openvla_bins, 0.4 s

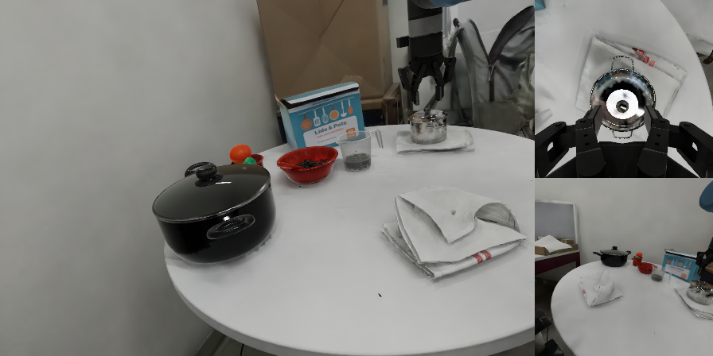R 421 -214 869, 22 90 39, 98 -19 -11, 48. Camera 365, -22 -90 -38

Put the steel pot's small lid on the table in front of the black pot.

131 139 133 128 128 128 144
